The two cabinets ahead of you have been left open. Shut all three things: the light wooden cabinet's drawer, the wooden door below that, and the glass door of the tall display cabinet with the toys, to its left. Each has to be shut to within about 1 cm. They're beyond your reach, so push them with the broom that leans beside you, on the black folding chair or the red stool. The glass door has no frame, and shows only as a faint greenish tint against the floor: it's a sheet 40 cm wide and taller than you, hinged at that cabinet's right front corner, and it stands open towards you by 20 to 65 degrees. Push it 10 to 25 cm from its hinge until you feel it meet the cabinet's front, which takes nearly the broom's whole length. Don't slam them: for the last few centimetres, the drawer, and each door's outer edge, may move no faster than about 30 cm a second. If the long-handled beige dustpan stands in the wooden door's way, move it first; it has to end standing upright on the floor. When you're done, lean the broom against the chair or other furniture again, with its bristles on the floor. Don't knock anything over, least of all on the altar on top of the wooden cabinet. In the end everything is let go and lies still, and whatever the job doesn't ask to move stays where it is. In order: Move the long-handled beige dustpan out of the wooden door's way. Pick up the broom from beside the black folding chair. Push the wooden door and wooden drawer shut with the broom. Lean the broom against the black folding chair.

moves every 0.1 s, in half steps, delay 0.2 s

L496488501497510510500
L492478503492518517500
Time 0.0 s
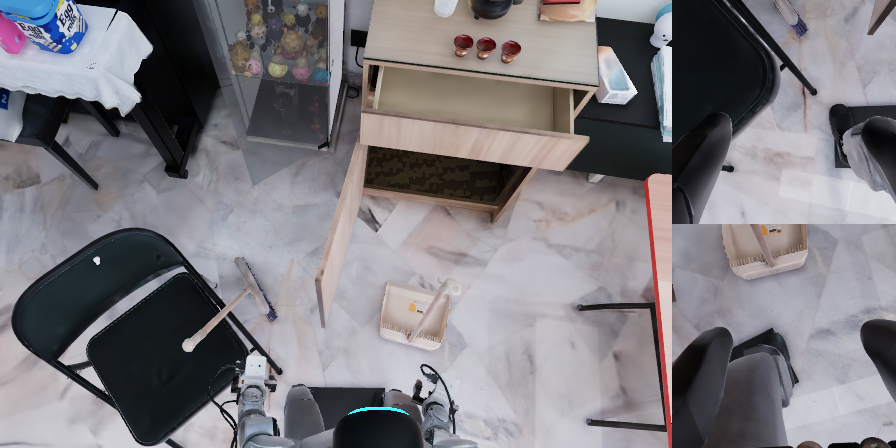C569 R562840261514589543591505460069e551755230 L444835271487589543599515498070e462751235

L495470520496520518500
L494466531495522520500
L487468518491524523500
L487472510493522521500
L487472510493522521500
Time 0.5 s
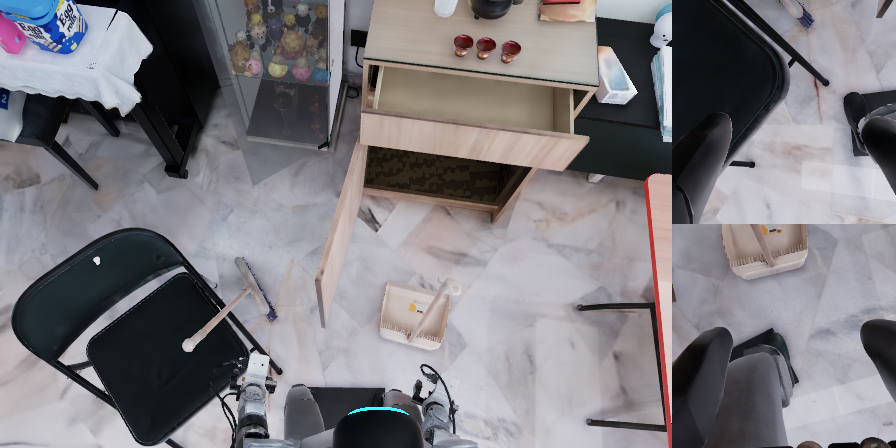C569 R562840261514589543591505460069e551755230 L443831271483590540596524486070e460752226

L485468510491524523500
L487472510493522521500
L488472511493522521500
L488470511491524523500
L487472508491520519500
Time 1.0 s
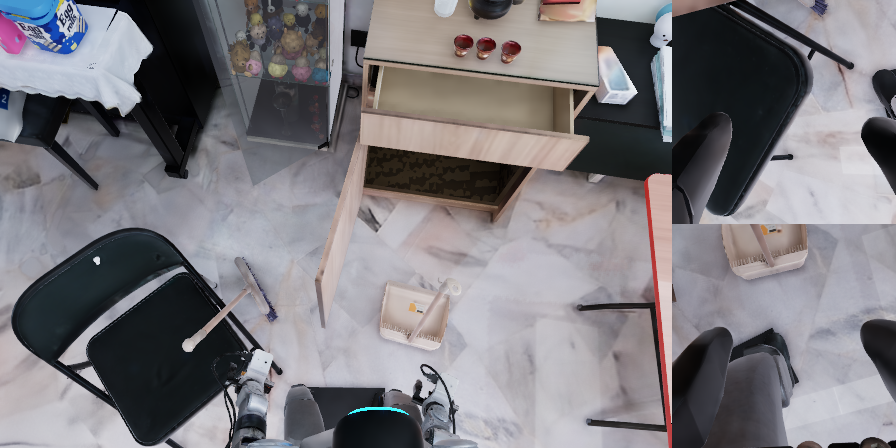C569 R562840261514589543591505460069e551755230 L441826272476590537588536469070e458751223

R503492508504498499500 L489476507494516515500
R508484517506498497500 L491480507496514514500
R508476529510496497500 L489480507496514516500
R509474536512496498500 L489480507496514516500
R508474531512496498500 L489480507496514514500
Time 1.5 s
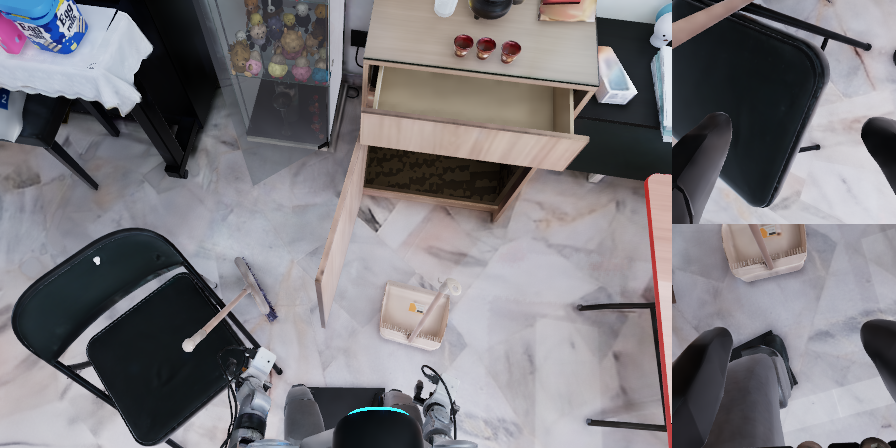C569 R563838262515588545592505460069e550755227 L439822273470589535579544456070e456750222

R508476529513496496500 L489480507496514514500
R508474529511496495500 L489480507496514514500
R508474529511496495500 L489480507496514514500
R508474529512496498500 L489478507496514516500
R508476527512496498500 L489478509496514516500
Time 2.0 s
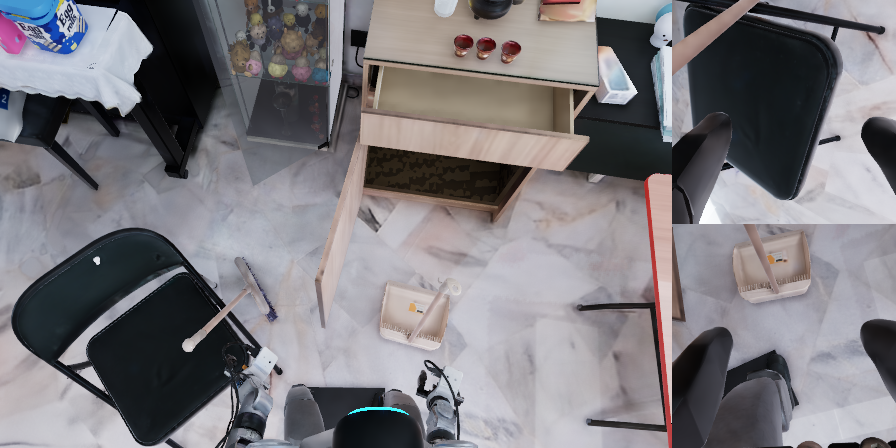C569 R565833268516584552593505463069e550755223 L438819273466588535570548447070e454749222

R511476526510496497500 L489480509496514514500
R515472526511496495500 L487480510496514514500
R514472528513496496500 L488478513498514514500
R514472528513496496500 L488478513498514514500
R514474528513496496500 L488478513498514514500
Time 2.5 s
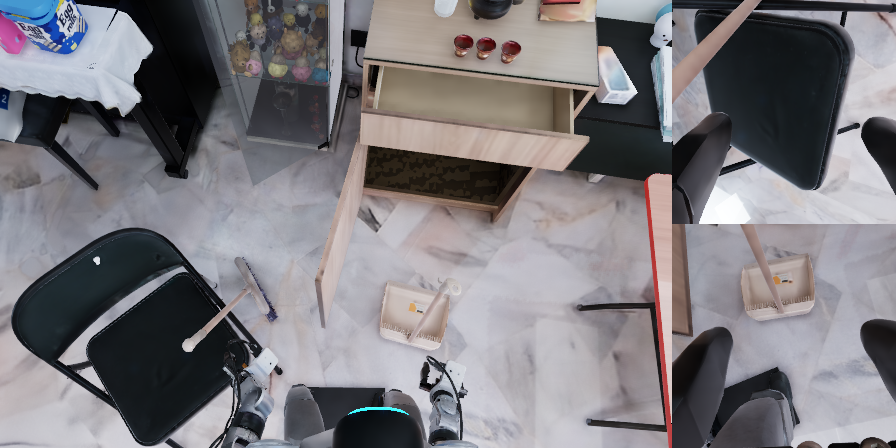C569 R567829273516579559594506466069e551755221 L436816273462586534560551438070e452748223

R514472528513496494500 L486480512498514514500
R512470528513496496500 L486480512498514516500
R512468530513496494500 L486480514498514516500
R512468528513496496500 L484478514496514516500
R511472526511496495500 L484478514496514514500
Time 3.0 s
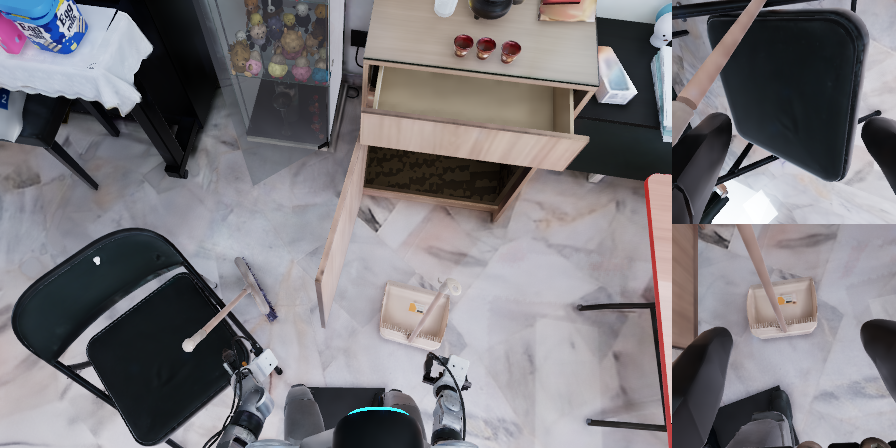C569 R569824279516574565595506470069e551755220 L434813274458584535549553431070e450746224

R511470526513496496500 L484480512498514514500
R509468525513496496500 L486480514498514514500
R509466525513496496500 L486480514498514514500
R509464525513496494500 L486478514498514514500
R507468523513496496500 L486480514498512514500
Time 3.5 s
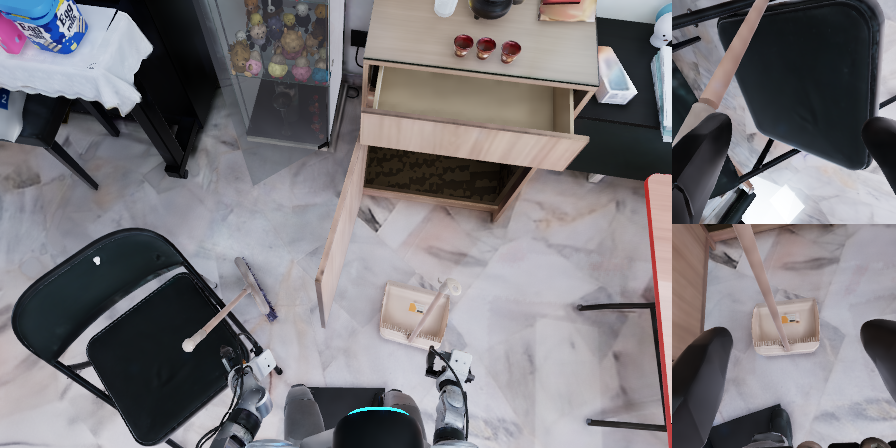C569 R570818283516568571596506473069e552755220 L432810276455582535538553424070e448745225

R505466523513496496500 L486478516498512514500
R503464525513496494500 L486480514498514514500
R503462525513496494500 L484478512498514516500
R503462523513496494500 L486478514498514516500
R501464522513496496500 L486478516498514514500
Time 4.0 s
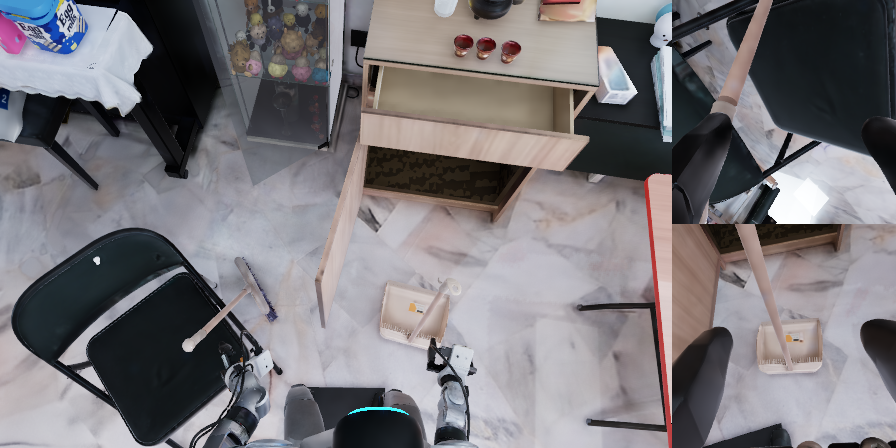C569 R570812288515562577597506476069e552755219 L430808277452580536526553419070e445743226

R501464522513496496500 L484478516498514514500
R499462522513498496500 L484478514498514514500
R499462520513498496500 L488480517498514514500
R499462520513496496500 L488480517498514514500
R497462520513496496500 L486478516498514514500
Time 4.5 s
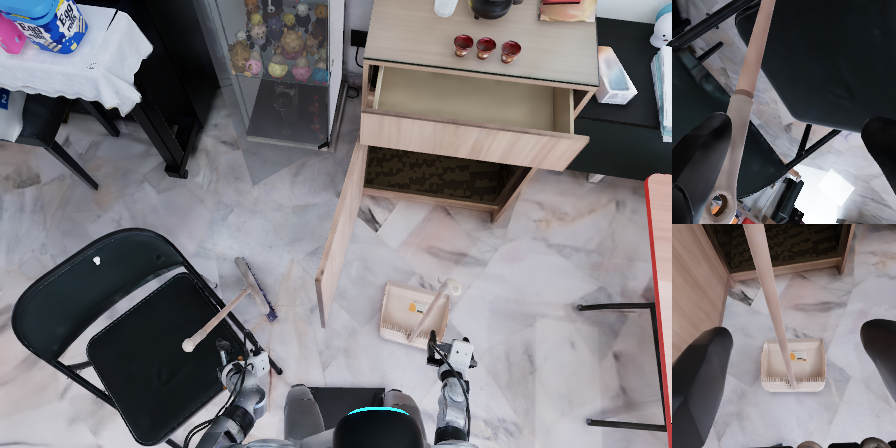C569 R569806292515555582598505479069e552754218 L428805278448577538513551415070e443741228

R500472516509498495500 L487482510501510510500
R500470516509498495500 L490482513501510510500
R500470516509498495500 L490482515501510510500
R497464520513496496500 L486480514498512512500
R500468518511498495500 L488480515498512512500
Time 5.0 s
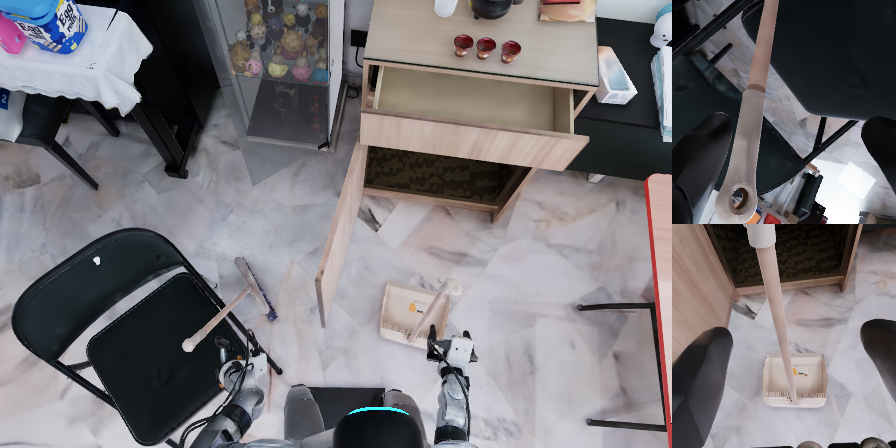C569 R568801295514550586598504482069e552754217 L426803279446574540503549413070e442740229

R500468516510498497500 L490482515500512512500
R500468516510498497500 L490482515501510510500
R500474512508498497500 L490484513501508510500
R501476510508498497500 L488482513501508508500
R500476512508498497500 L490484513501508508500
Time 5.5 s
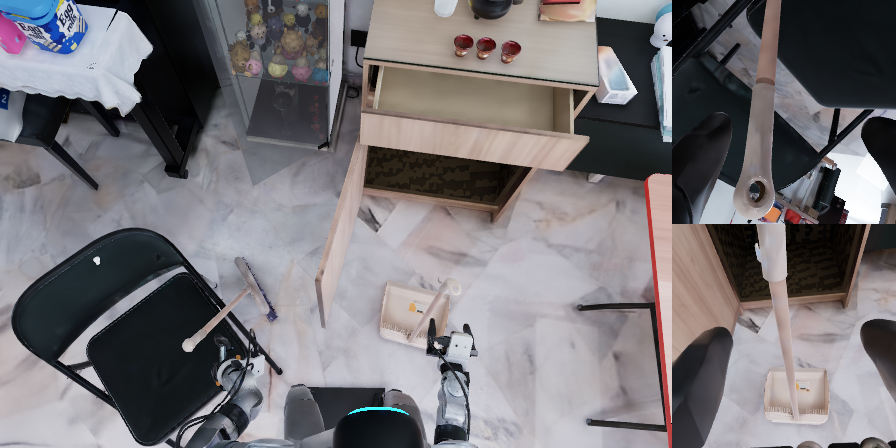C569 R567796298513545589599503484069e552754217 L425801280445572541494546412070e441738229

R500476512508498497500 L490484513501508508500
R502476512508498497500 L492486511501506508500
R502474512508498497500 L490484513501506508500
R502476512508498497500 L490484513503506506500
R500476512508498497500 L490484513503506506500
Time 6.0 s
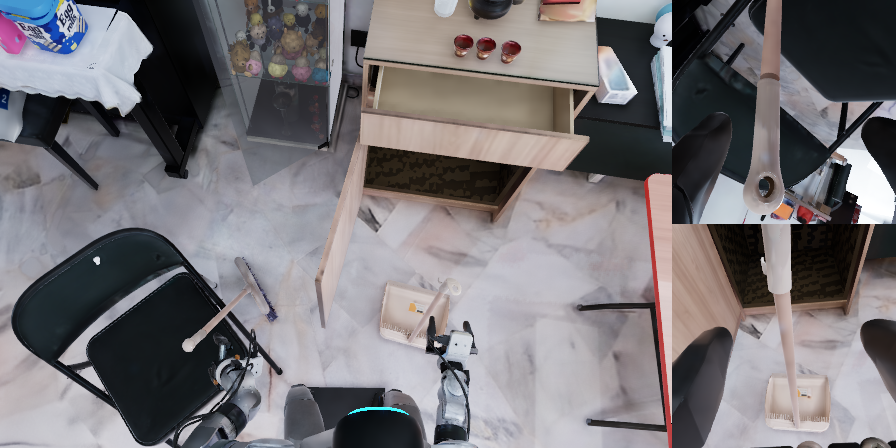C569 R567793299513542590599503485069e552754217 L424800281444571542489544411070e440737230

R501478510506498497500 L492486511503506506500
R500478512506498497500 L492486511503506506500
R503478510506498497500 L490484513503504506500
R503482510506500497500 L490484513501504506500
R503480510506500497500 L492484513501504506500
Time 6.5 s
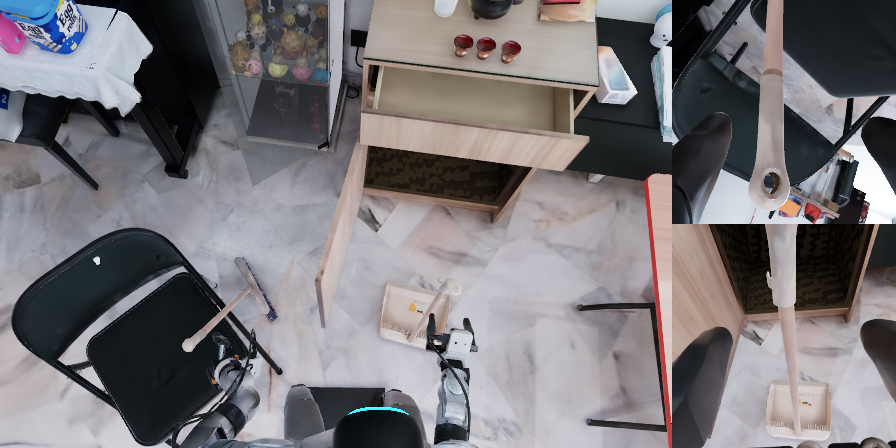C569 R566791300512540591599502486069e552754217 L423799281443570543485543411070e440737230

R503480510506500497500 L492486511501506506500
R501478510506498497500 L492486511503506506500
R501478510506498497500 L492486513503506506500
R501478510506498497500 L492484513503506506500
R501482508506500499500 L492486511503504504500
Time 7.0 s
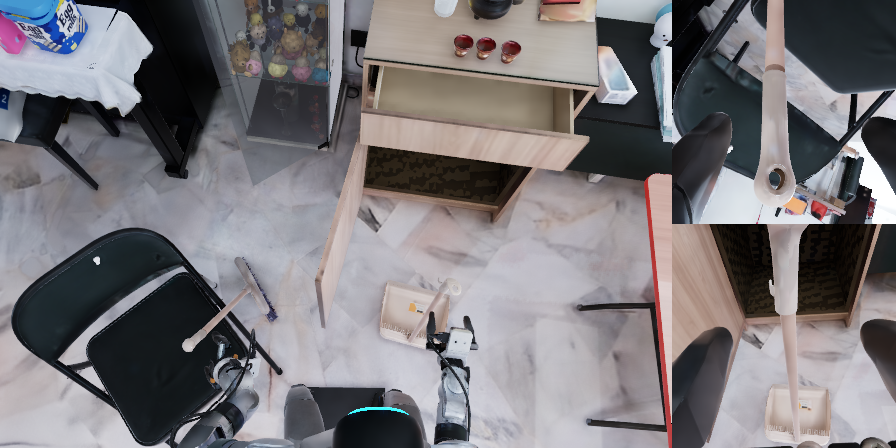C569 R566789301512538592599501487069e552754217 L422799281443569544482541411070e439736231

R503484508 L492486511503502504500
R503486506 L494488511
R503486506 L494488511
R503488506 L495490507
R503488506 L495494505
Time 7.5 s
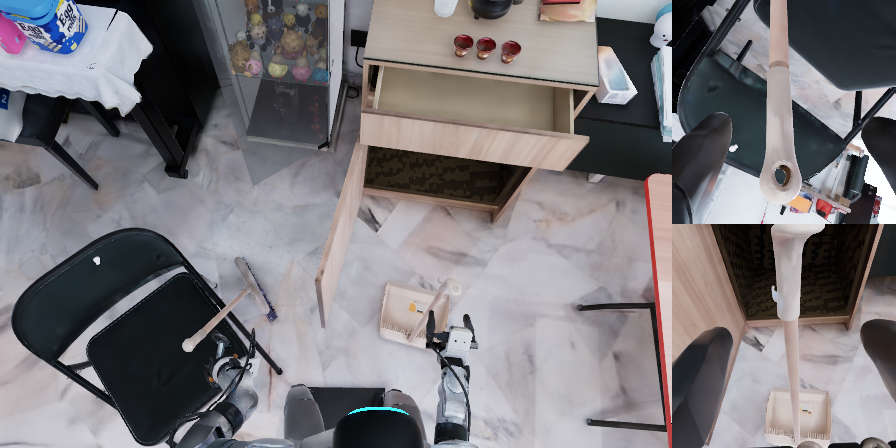C569 R566789302511537592599501487069e552754218 L422798282442568545480541411070e439736231

R503490504 L497496504
R504492503
R502494502
hold
hold
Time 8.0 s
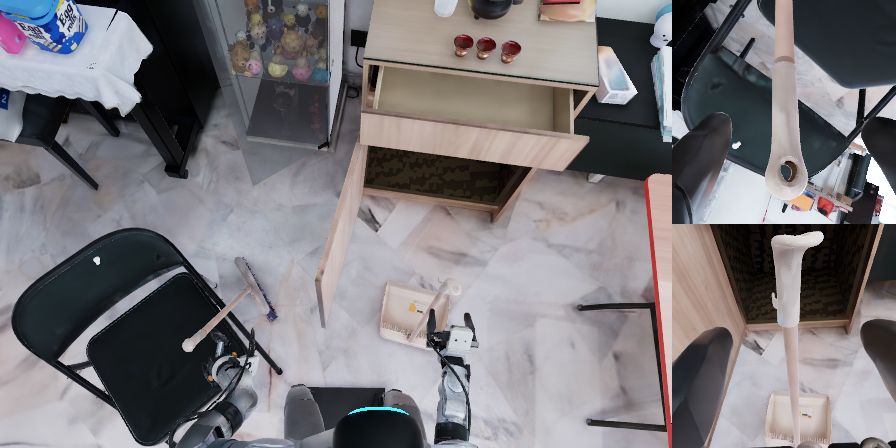C569 R566787302512535593599501487069e552754218 L421797283442567546479542412070e439736231

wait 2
R501504510 L493506505
R501508522 L486514512
R502514529 L482522514
R502518527498498500500 L484528512497500496500
R502518527 L485526510
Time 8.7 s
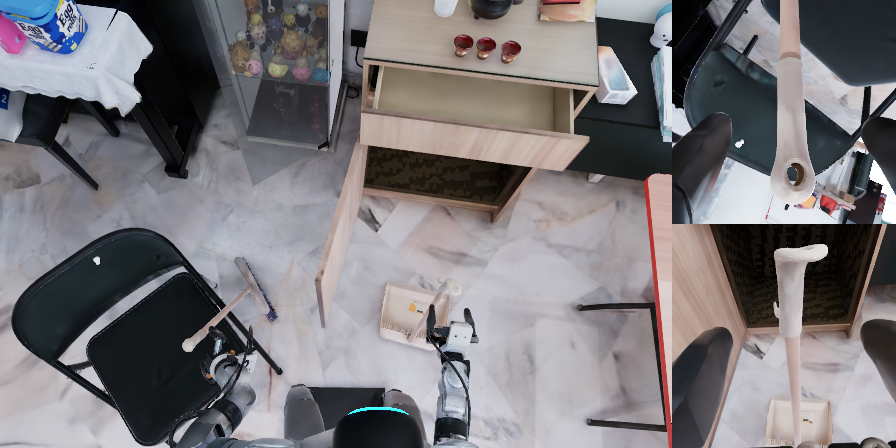C569 R566787305511534593599501487069e552755220 L420798285441566547478543412070e439736232

R502516518 L489522509
R501516520498498500495 L489522509
R501514524498498500495 L487524510
R500516528 L485526510
R501518526 L483526510
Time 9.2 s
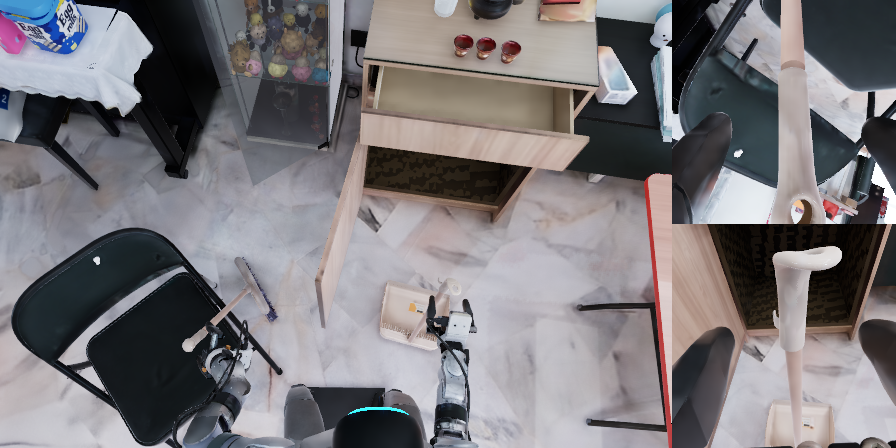C569 R567789311511534593599501488066e553755227 L416802288442567547478542412070e441738235

R502514518 L487520504
R502514518 L487520504497498496492
R501512522 L487522508497498496492
R500514528 L484526512
R500512516 L488520502
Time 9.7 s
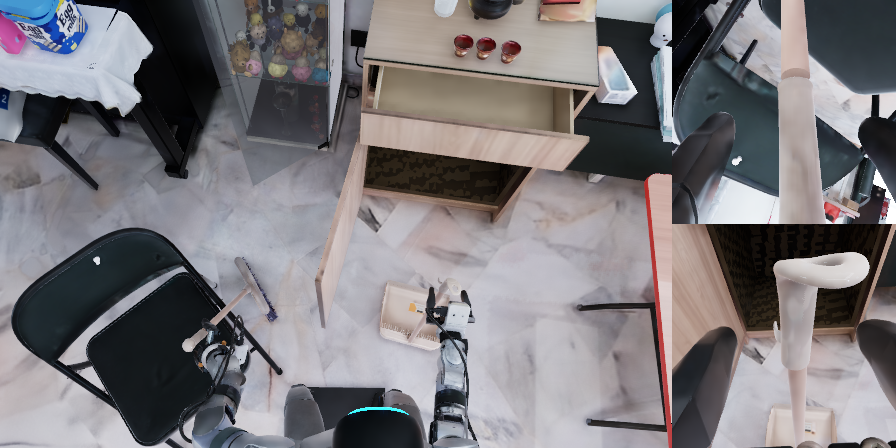C569 R567791317511534593599501488065e554754235 L413806291443567547478542412064e445740239

R500514514498498500493 L486518498
R499510520498498500493 L487518504
R499510520498498500492 L487518504498500498492
R498510512498498500495 L486514496496498499492
R497508504498498498460 L489510490496498499460
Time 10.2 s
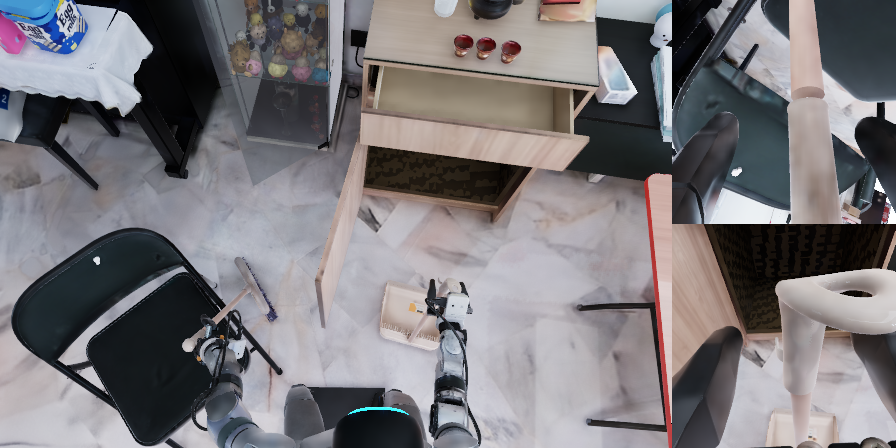C569 R567793323511535593599501488057e555752242 L411809295444568547478542412060e450742245

R497502504500498498460 L495506493498500500460
R497500504500498500460 L497502496500500500460
R497500504500498500478 L502502500500500500479
R497500504500498500478 L502502502500500500479
R496498503500498500478 L502502502500500500479
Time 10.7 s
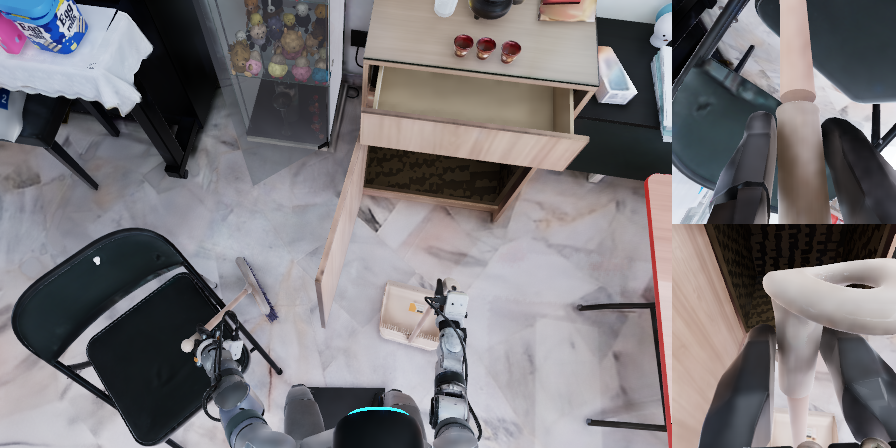C569 R567794323510535593599501489022e555751245 L409810294444569546479542412022e455742250

R497490496 L509484507
R495478489 L515466510
R494462487 L519440507e399468422
R491452489 L512424498e348460381
R492458497 L519456492e330494338
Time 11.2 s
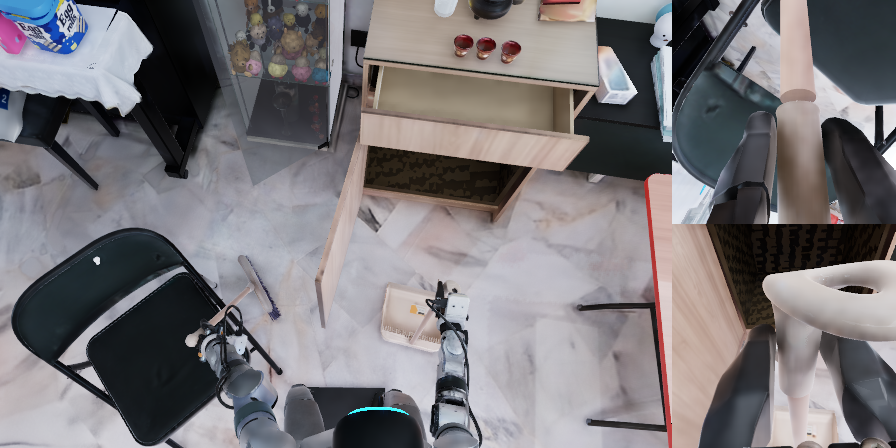C569 R568793321510537592599500489022e555752241 L412807297444569546480542412022e460740256

R493470507506500501490 L534470505500510498490e357530319
R495482509 L527468512506510497490e383548319
R497492506 L518468504506508499490e393554320
R496492503 L510466499506506499490e393554320
R497490504 L508466497506506501490e393556320
